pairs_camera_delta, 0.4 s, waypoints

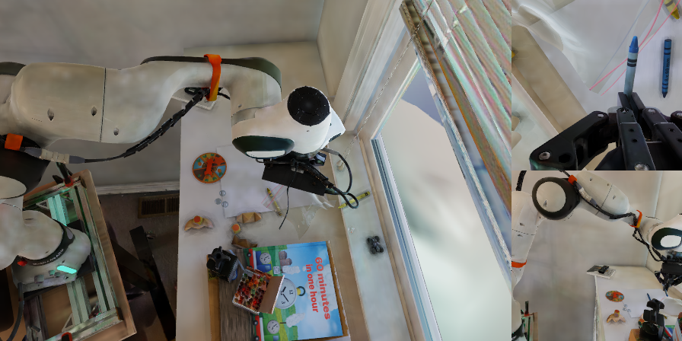R 108 -22 876, 6 25 97, -95 -27 13, 7. Camera 850, 1 -46 -89

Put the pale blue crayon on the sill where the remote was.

position x=+79 y=+41 z=-62 rotation rx=-1.4 ry=+13.9 rz=+28.3 grip=-7
